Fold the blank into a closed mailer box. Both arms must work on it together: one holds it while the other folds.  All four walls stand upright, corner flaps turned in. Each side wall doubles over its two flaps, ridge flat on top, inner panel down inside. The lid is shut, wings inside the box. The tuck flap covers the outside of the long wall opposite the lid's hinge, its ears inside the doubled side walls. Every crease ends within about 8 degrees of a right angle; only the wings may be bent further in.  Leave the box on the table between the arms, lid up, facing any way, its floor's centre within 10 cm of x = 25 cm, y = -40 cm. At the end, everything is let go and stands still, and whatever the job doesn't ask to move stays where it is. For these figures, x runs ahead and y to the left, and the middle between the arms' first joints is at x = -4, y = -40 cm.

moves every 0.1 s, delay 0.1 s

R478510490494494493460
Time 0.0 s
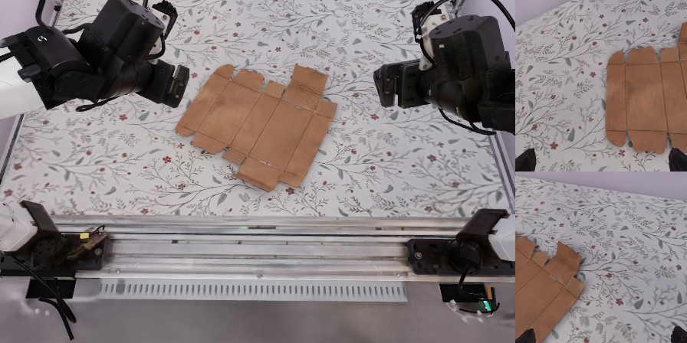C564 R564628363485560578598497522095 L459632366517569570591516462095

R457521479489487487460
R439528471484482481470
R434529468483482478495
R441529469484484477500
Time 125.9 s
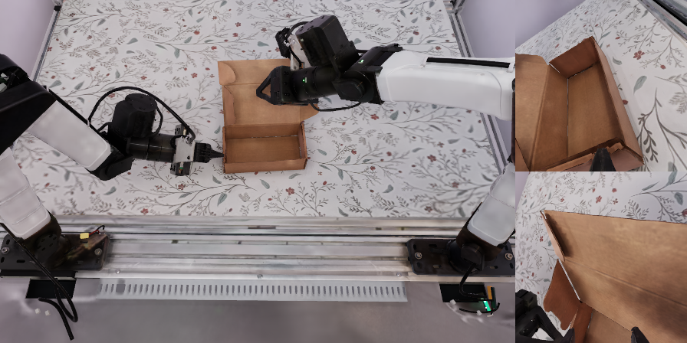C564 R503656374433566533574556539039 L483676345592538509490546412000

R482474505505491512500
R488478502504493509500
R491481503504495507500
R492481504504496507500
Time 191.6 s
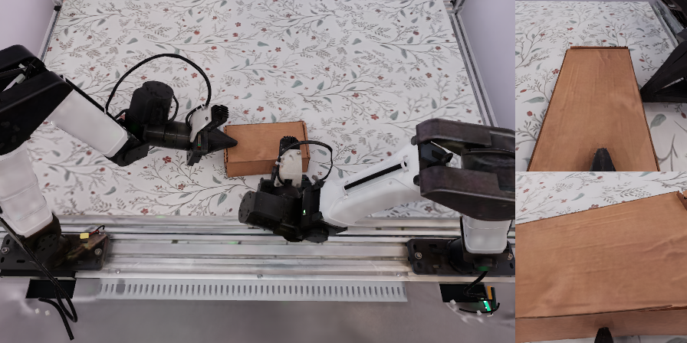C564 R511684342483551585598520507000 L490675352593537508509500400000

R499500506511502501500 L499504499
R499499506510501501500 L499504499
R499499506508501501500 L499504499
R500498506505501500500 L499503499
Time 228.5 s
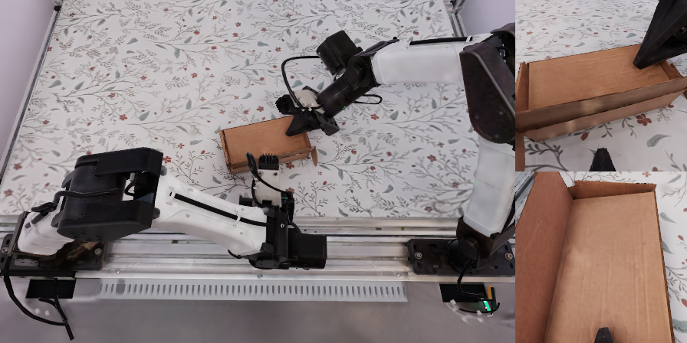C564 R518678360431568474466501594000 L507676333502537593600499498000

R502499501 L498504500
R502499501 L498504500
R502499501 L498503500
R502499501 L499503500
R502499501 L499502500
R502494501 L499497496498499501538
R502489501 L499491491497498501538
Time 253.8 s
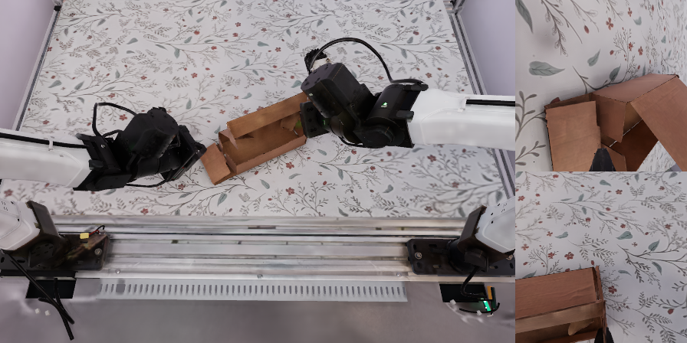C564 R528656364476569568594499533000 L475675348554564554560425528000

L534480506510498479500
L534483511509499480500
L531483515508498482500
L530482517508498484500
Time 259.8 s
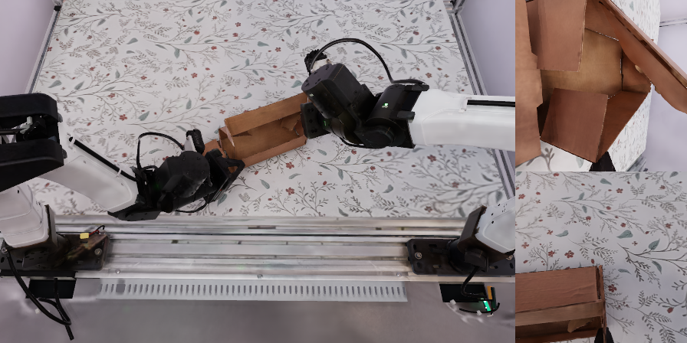C564 R528656363476569568594499534000 L495678342566546560543412520000

L496502500
L496502500
L495503500
L495503500
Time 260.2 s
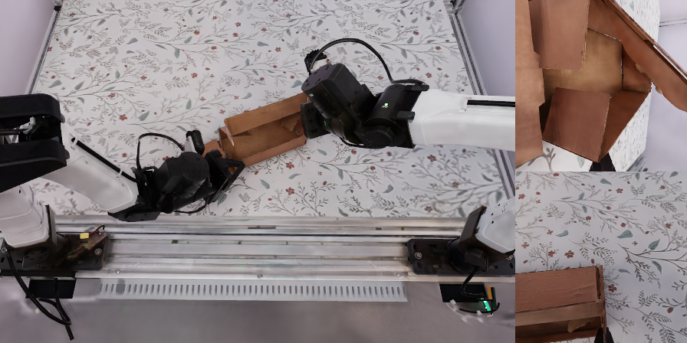C564 R528656363476569568594499534000 L495678342566545560543412520000

L496503500
L497502500
hold
hold
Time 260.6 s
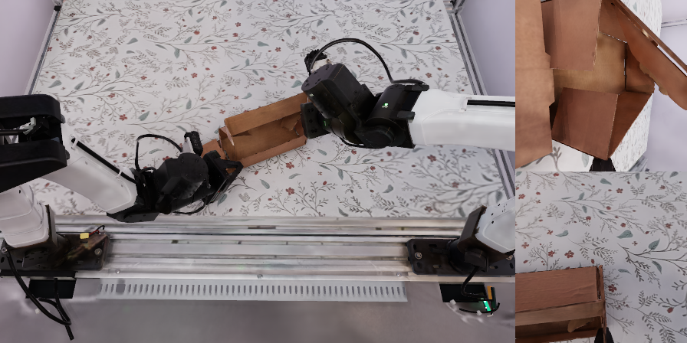C564 R528656363476569568594499534000 L494679342566546560543412520000

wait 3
L500496500
L501492500
L501488499
L501484499
L501480502
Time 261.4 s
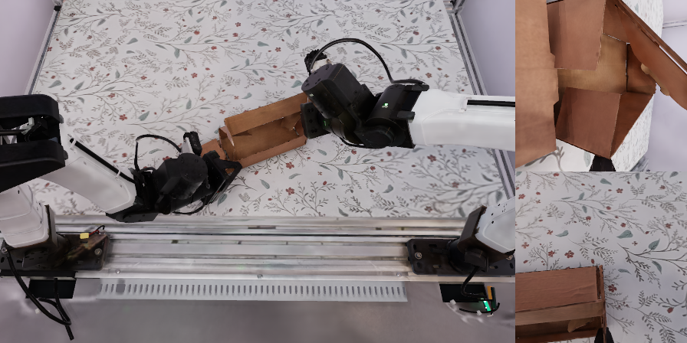C564 R528656363476569568594499534000 L493679342565546560543412521000

L502480504
L502486506
L502490508
L503494508
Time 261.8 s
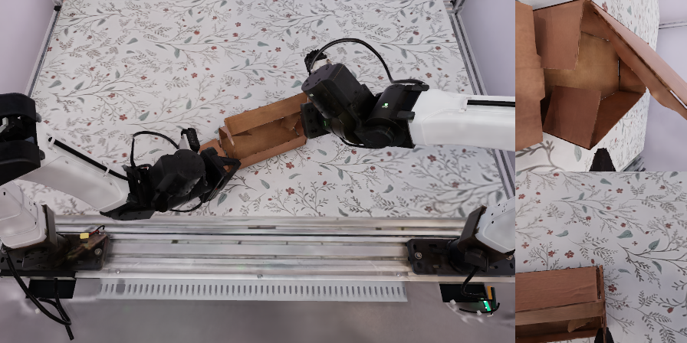C564 R528656363476569568594499534000 L492675342565546560543412521000

L504496507
L506498503
L506500502
L506502502
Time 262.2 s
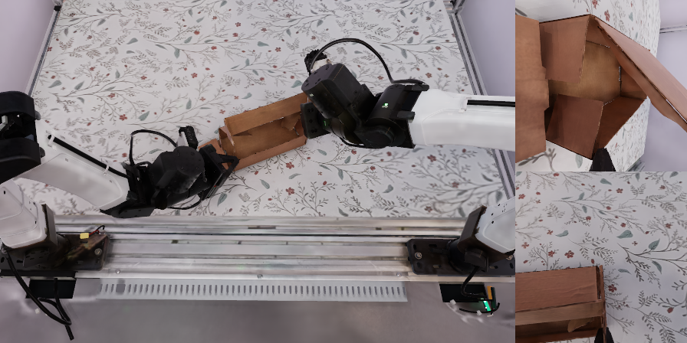C564 R528656363476569568594499534000 L491676343564547561543412522000

L506503502
L506503502
L505503502
L503504501
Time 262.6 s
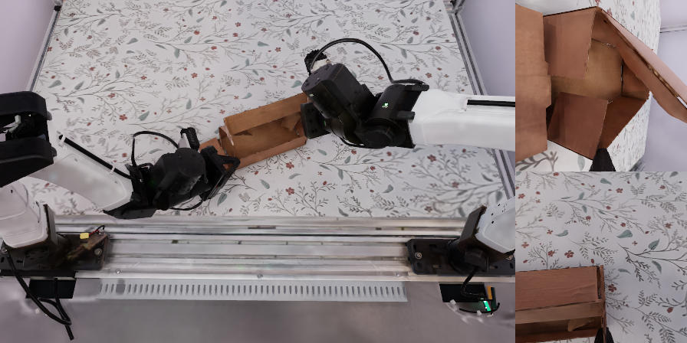C564 R528656363476569568594499534000 L492677344564546561542412521000

L502506501
L501507500500503502500
L499508500500502502500
L498508499499503503500
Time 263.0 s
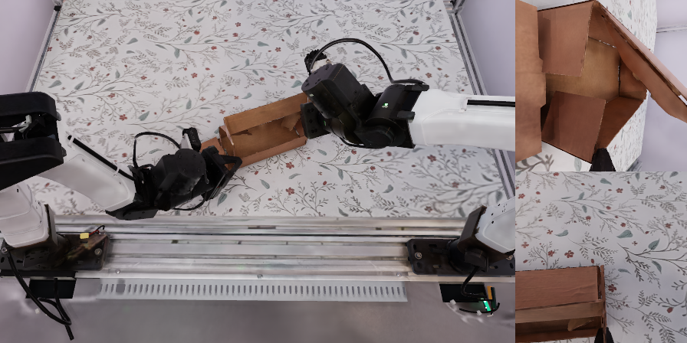C564 R528656363476569568594499534000 L493677344565544562540411521000

L498508499499502503500
L498508499499502504500
L498508499499502504500
L498508499499502504500
L498507499499502504500
L498507499499502504500
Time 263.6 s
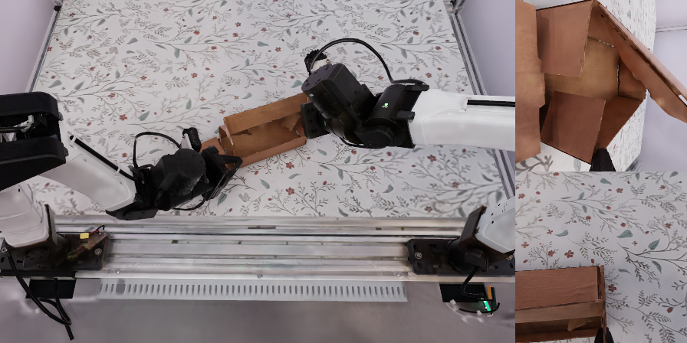C564 R528656363476569568594499534000 L493677344566544561540411520000

L498507499499502503500
L498507498499502503500
L498507498499501503500
L498507497499501503500
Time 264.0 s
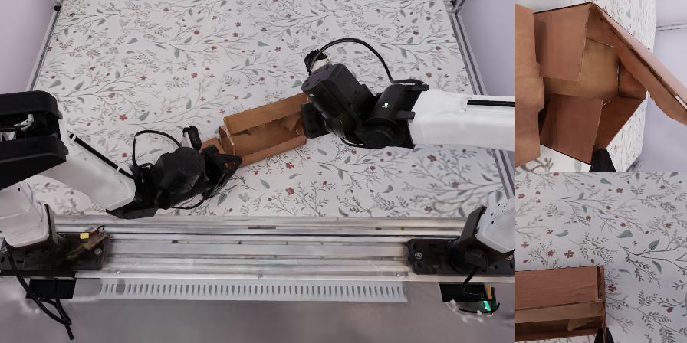C564 R528656363476569568594499534000 L493677344566544561541411520000

L498507497
L498506498
L498506498
L498506498
R499497502499500500500 L497508497
R498495505497499499500 L497509497
R496493508495499498500 L497508497
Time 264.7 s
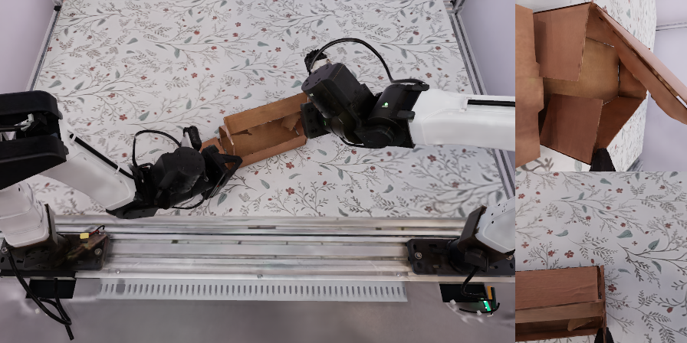C564 R528655363476569568594499534000 L493677344566544561541411519000

R495493511494498498500 L497508498
R493496513492497497500 L496508497
R493501513490496496500 L496508498
R492502515488496495500 L495508498
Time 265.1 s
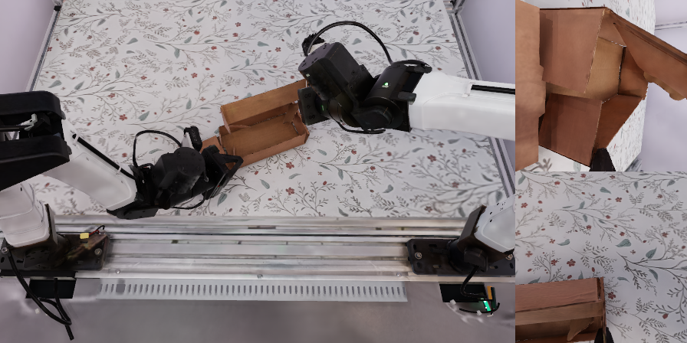C564 R526650367477571567594499534000 L494677344567543561540410519000

R491502516487496495500 L495508498
R491504517486496494500 L495508498
R491505517486495494500 L495508498499500503500
R490508517485495494500 L495508498499500503500
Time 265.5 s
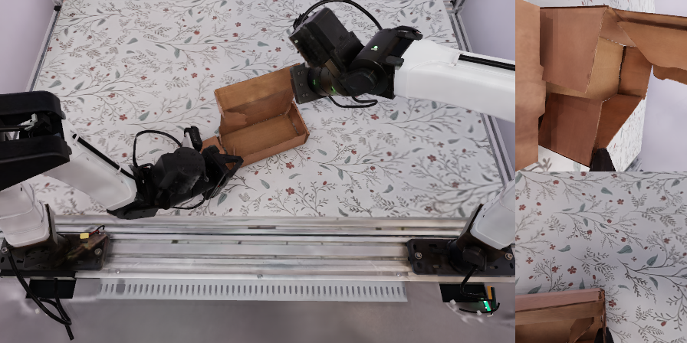C564 R523647374480577560594498534000 L494677344567543560540410519000

R491510517485495495500 L495508498499499503500
R491513517486496495500 L495508498499499503500
R492515517487496496500 L495508499499499503500
R492518516488497496500 L494508500499499503500
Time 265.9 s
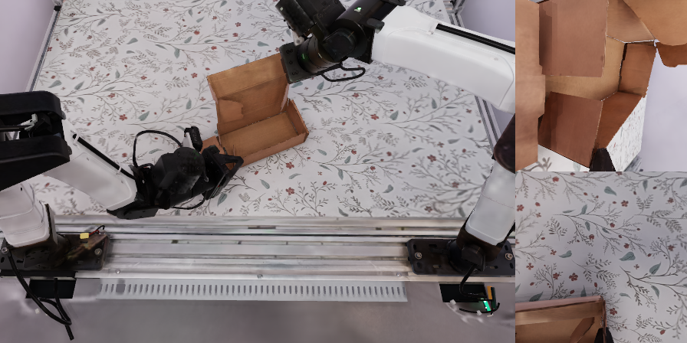C564 R519645381482583553593497536000 L494677344567543560540410519000

R492520517488497496500 L494508500499499503500
R493521516489497496500 L494508499499499503500
R493522515489498496500 L495508499499499503500
R495523513489498497500 L495508499499499503500
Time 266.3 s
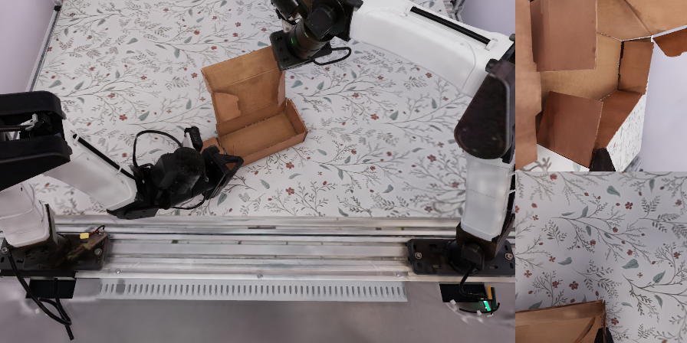C564 R516647388484587547593497537000 L494677344567543560540410519000

R496523511490498497500 L494508500499499503500
R498521507491498498500 L494508500499499503500
R499519505492498498500 L494508500499499503500
R500519503492499498500 L494508499499499503500
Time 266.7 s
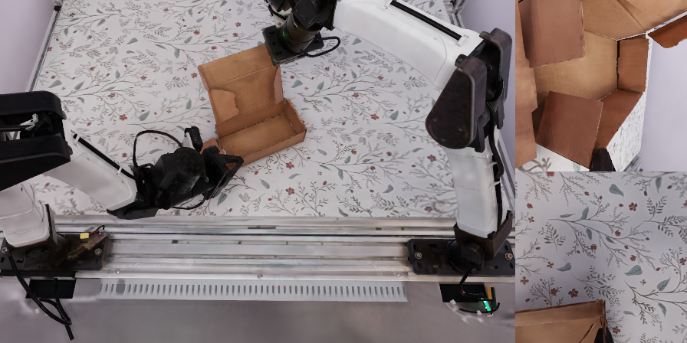C564 R514650392486589543593496538000 L494677344567543560540410519000

R500520504492499498500 L494508499499499503500
R500521504492499498500 L494508499499499503500
R500522504492499498500 L494508499499499503500
R502521501492499498500 L494508499499499503500
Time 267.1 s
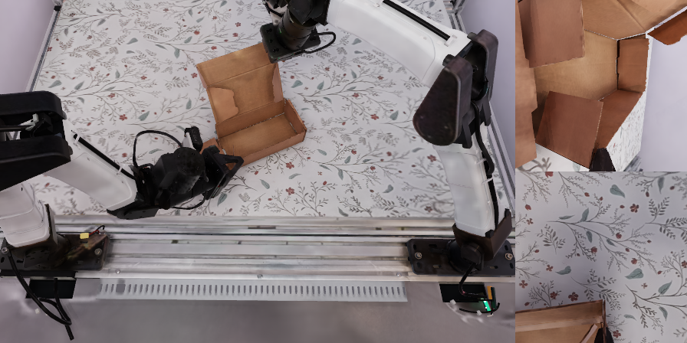C564 R513651394487590541593496538000 L494677344567543560540410519000

R502521500492499498500 L494508499499499503500
R503520499492499498500 L494508500499499503500
R503520498492499498500 L494508500499499503500
R503520497493499499500 L494508500499499503500
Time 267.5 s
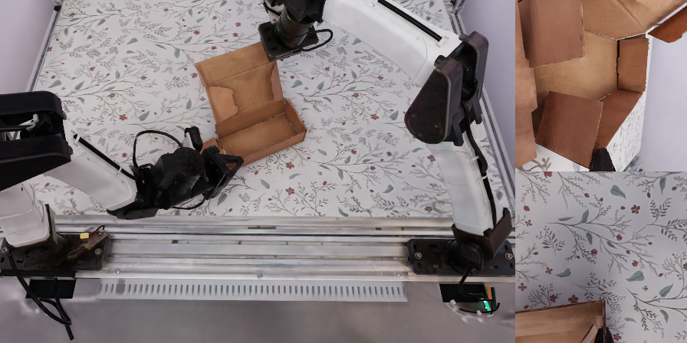C564 R512652395487591540593496538000 L494677344568543560540410519000

R504519496493499499500 L494508499499499503500
R504519496493499499500 L494508499499499503500
R504519496493499499500 L494508499499499503500
R504518496493499499500 L494508499499499503500
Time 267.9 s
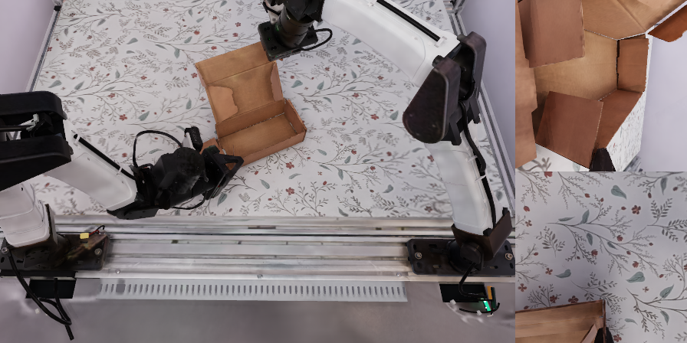C564 R512652396487591540592497538000 L494677344568543560540410519000

R504518495494500498500 L494508499499499503500
R504517495494500498500 L494508499499499503500
R503515494495500497500 L494508500499499503500
R503510494496500498500 L494508500499499503500
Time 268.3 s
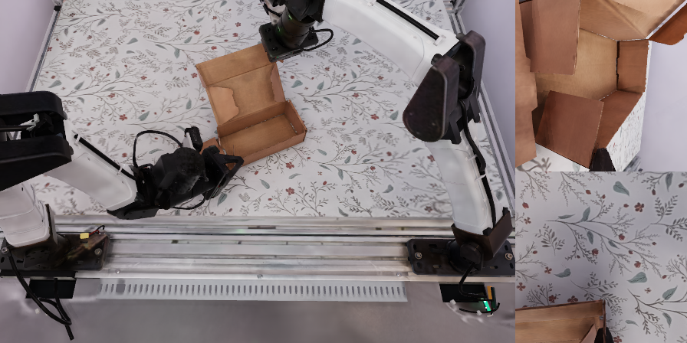C564 R512655396486592537592498539000 L494677344568543560540410519000

R502504493497500498500 L494508500499499504500
R501501493 L494508499499499504500
R501499493 L494508499499499504500
R500499493 L494508500499499504500
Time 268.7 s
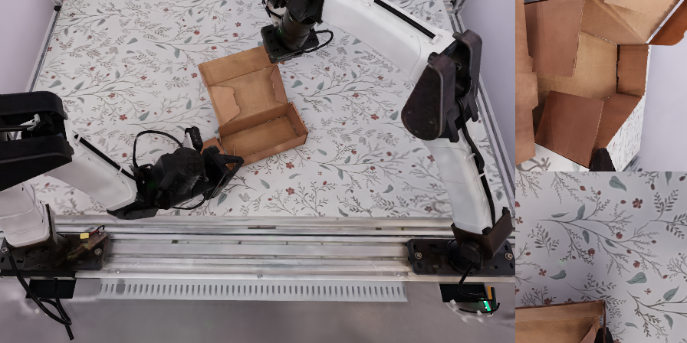C564 R513657397487592536593499537000 L494677344568542560540410519000

R500499493 L494507500499499503500
R500499494 L494507500499499503500
R500499494 L494507499499499503500
R500499495 L495506500499499503500
R499500496 L496506500499499503500
R498500496 L496506500499499503500
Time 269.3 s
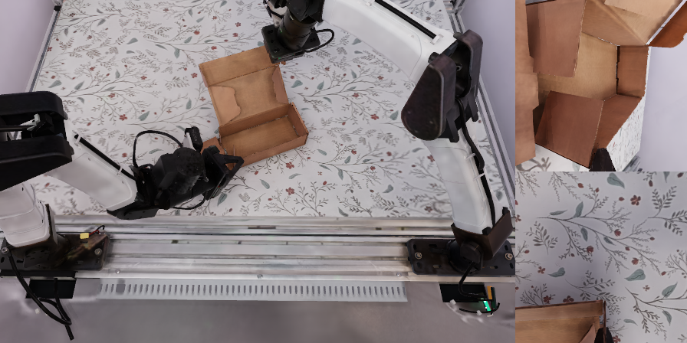C564 R514657397488593535593498536000 L494677344568542560540410519000

R498500497 L495507499499499503500
R498500497 L495507499499499503500
R498501497 L494507500499499503500
R498501498 L495506500499499503500
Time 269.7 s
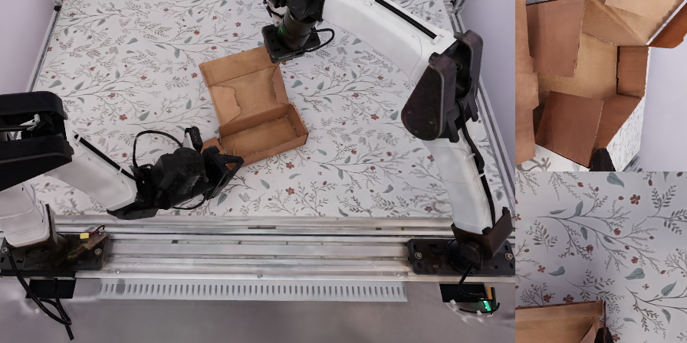C564 R514656396488593535593498536000 L494677344568542560540410519000

R498501498 L495506500499499503500
R498501498 L496506500499499503500
R498502498 L495506500499499503500
R498502499 L495507500499499503500
R498501499 L495507500499499503500
R498501499 L495507500499499503500
R499501499 L495506500499499503500
R499501499 L495507499499499503500
R499501499500499500532 L495507499499499503500
R499501499500499500532 L495507499499499503500
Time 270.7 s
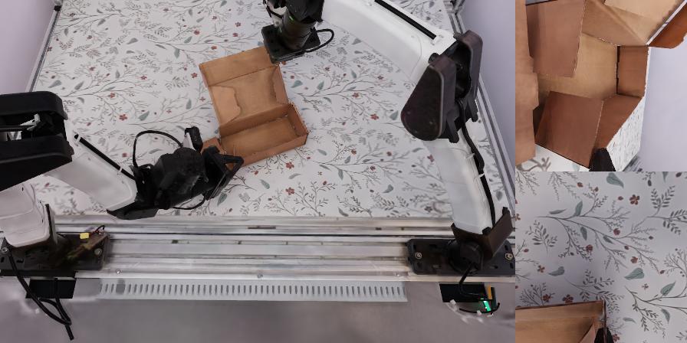C564 R514656396489593535593497537003 L494677344568542560540410519000

R499500502501500501525 L495506500499499503500
R502492521507505504500 L495506500499499503500
R508488530509507505500 L495506500499499503500
R509487531509508505500 L495507500499499503500
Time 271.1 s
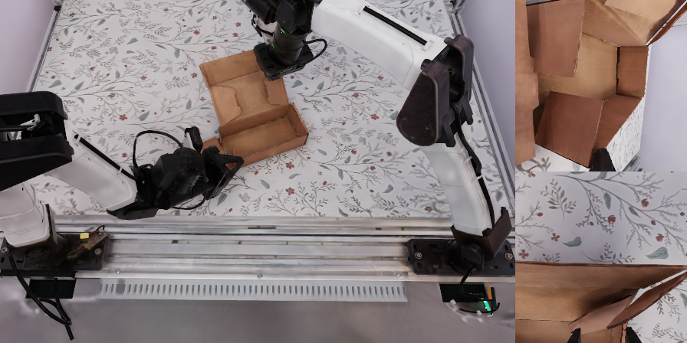C564 R511660387489596526589498545031 L494677344568542560540410519000

R505488526508506504500 L495506500499499503500
R501485516507504503500 L495506500499499503500
R496483506506502502500 L495506500499499503500
R495480499504501502500 L495506500499499503500
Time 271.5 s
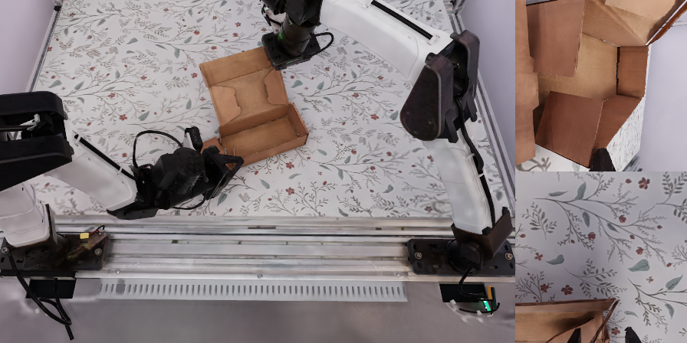C564 R514659394489595530592497540031 L494677344568542560540410519000

R495476496504500502500 L495507500499499503500
R497472493503500502500 L495506499499499503500
R499469490 L495507499499499503500
R501464487 L495506500499499503500
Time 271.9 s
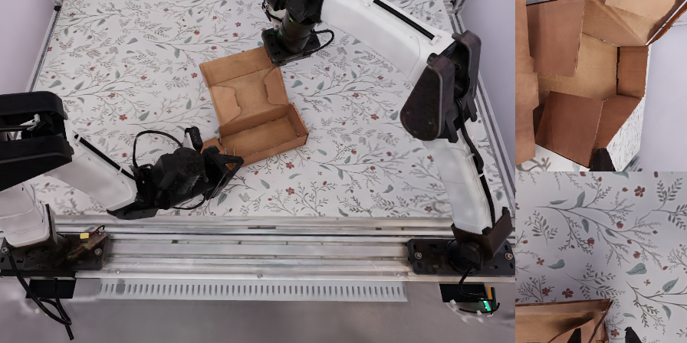C564 R514657395489594532592497539031 L494677344568542560540410519000

R501460486 L495506500499499503500
R512460489 L495506500499499503500
R523459493 L496506500499499503500
R532460497 L495506500499499503500
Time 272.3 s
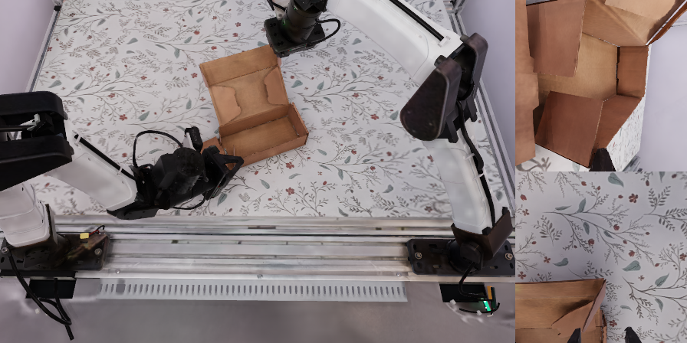C564 R515650394488593534592498538031 L494677344568542560540410519000

R539455500 L495506500499499503500
R542459495503499503500 L495507499499499503500
R540467486505498505500 L495507500499499503500
R532484472507496506500 L495507500499499503500
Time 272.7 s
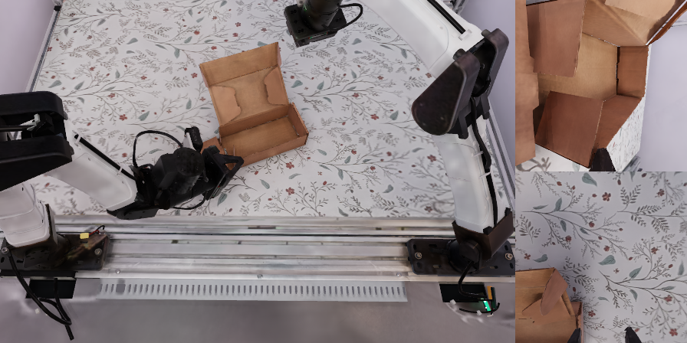C564 R527645395493594532593495536031 L494677344568542560540410519000

R518491472511495509500 L495507500499499503500
R508500477514495511500 L495506500499499503500
R505507481514496511500 L495506500499499503500
R503511482515497511500 L495506500499499503500
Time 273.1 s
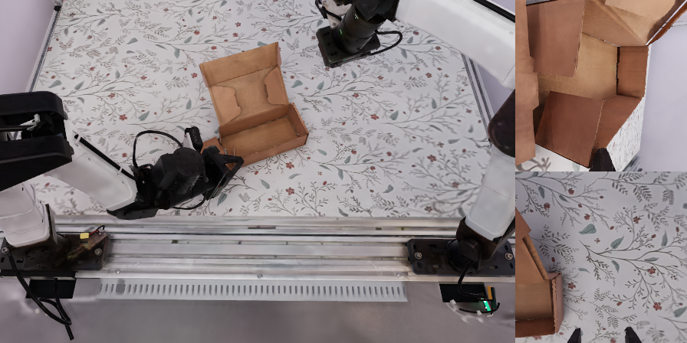C564 R540647384491593535593495536031 L494677344568542560540410519000

R502510482516497511500 L495507499499499503500
R494510481516497510500 L495507499499499503500
R487510481517498510500 L495506500499499503500
R477511481517498510500 L495506500499499503500
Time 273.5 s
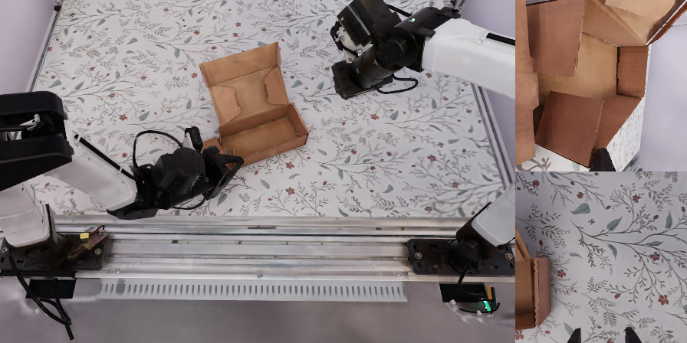C564 R546657375486590542593497537031 L494677344568542560540410519000

R475515480516499510500 L495506500499499503500
R479505490513500509500 L495506500499499503500
R475500497511501508500 L495506500499499503500
R471496503510502508500 L495506500499499503500
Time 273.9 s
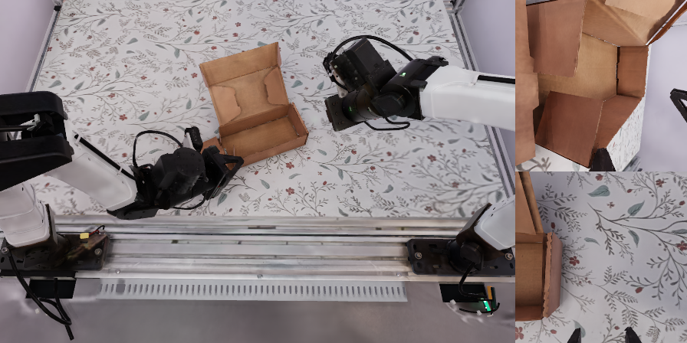C564 R542665367482585549592497539031 L494677344568542560540410519000

R469499501508502506500 L495507499499499503500
R477504498505501504500 L495506500499499503500
R482508498 L495506500499499503500
R484506500 L495506500499499503500
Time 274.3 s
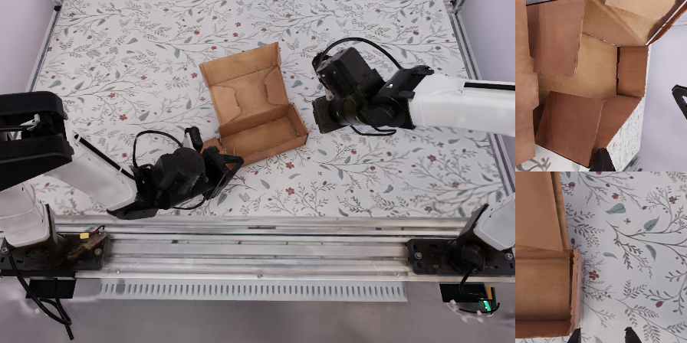C564 R535665367478581555592499539031 L494677344568542560540410519000

R483505499 L495507499499499503500
R482505498 L495506500499499503500
R482502499 L495506500499499503500
R482499501502500502500 L495506500499499503500
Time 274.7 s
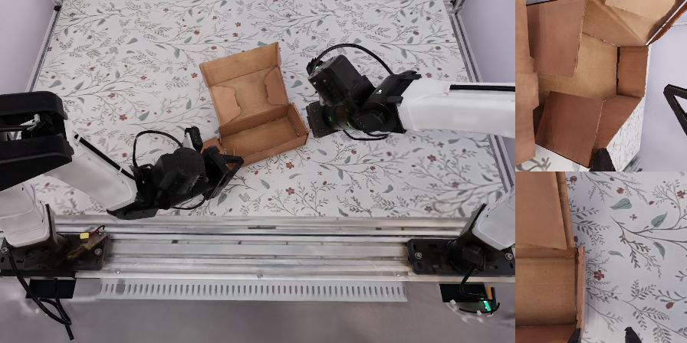C564 R533669367479581554593499538031 L494677344568542560540410519000

R481497502502500503500 L496506499499499503500
R480496502503500503500 L495506500499499503500
R482494502503500503500 L495506500499499503500
R485493502503499503500 L494507500499499503500
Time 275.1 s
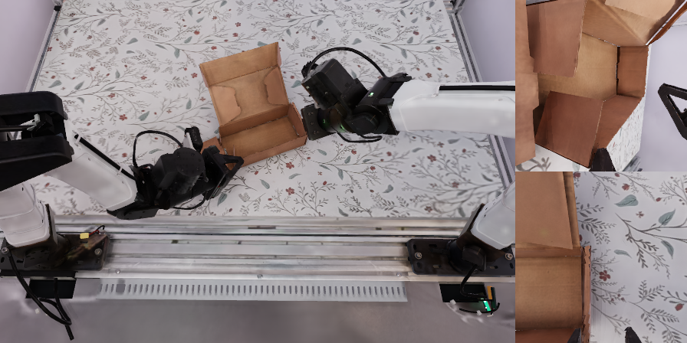C564 R531670366479582554593499538031 L494677344568542560540410519000

R488492502503499503500 L495507500499499503500
R489492503503500502500 L495507500499499503500
R489492502502500502500 L496506500499499503500
R490492502502500502500 L496506499499499503500
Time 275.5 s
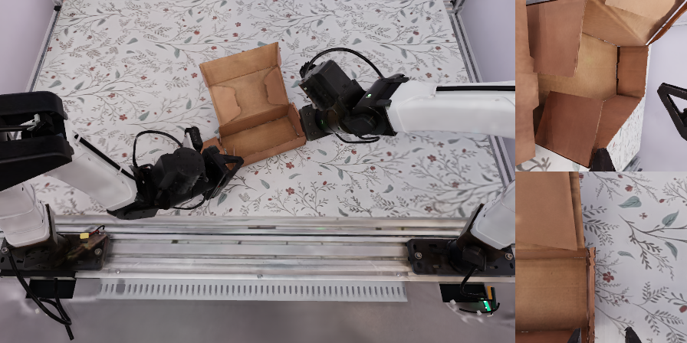C564 R530670366479581555593499537031 L494677344568542560540410519000

R491494501 L495506500499499503500
R495497500 L494507500499499503500
R498500499 L494507500499499503500
L495507499499499503500
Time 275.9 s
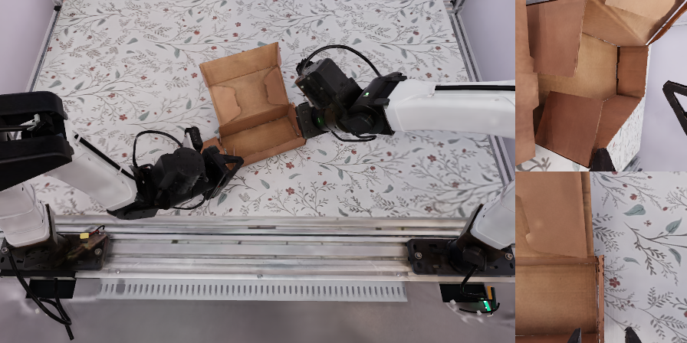C564 R528669367477580556593500538031 L494677344568542560540410519000

L496506500499499503500
L496506500499499503500
L495506500499499503500
L495507499499499503500
R499504500 L495507499499499503500
R499509500499499500500 L495506500499499503500
R500513500 L495506500499499503500
R500516499498499499500 L495507500499499503500
